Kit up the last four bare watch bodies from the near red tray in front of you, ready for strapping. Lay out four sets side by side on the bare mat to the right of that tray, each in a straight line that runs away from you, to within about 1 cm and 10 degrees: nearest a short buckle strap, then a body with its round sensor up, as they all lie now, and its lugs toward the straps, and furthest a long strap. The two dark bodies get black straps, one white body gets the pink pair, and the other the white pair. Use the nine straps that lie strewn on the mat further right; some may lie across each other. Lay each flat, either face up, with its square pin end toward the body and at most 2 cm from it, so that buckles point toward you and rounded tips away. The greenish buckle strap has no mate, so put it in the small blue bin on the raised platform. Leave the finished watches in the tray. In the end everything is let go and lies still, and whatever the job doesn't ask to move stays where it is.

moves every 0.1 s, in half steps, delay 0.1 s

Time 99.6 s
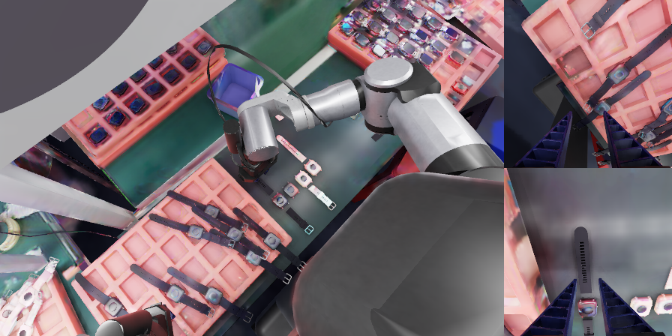C570 R509709318500600500574500567032e567616328 L458677219500600500473500596044e445620157

R559498523500526500500
R562498523500528500500
R562500523500528500500
R562500523499528499500
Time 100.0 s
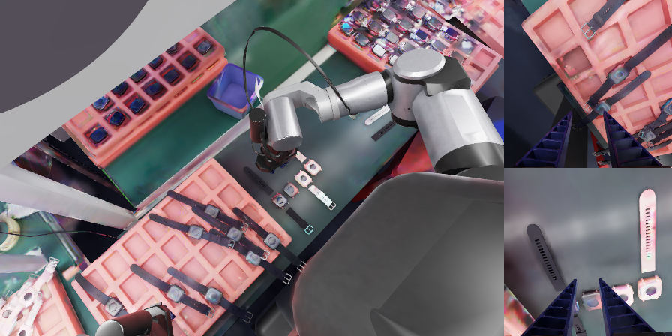C570 R523709324500600501587500549032e581613330 L458677219500600500473500596044e445620157

R562498523497528500500
R562498523499528501500
R562500523500528500500
R562500523500528500500
